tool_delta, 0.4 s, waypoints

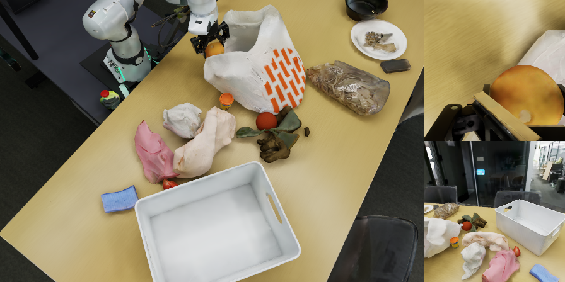R 9 916 847, 16 99 2, 87 -15 46, 74. Camera 1012, 0 89 45, 100 0 0

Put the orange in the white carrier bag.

R475549541488489502460
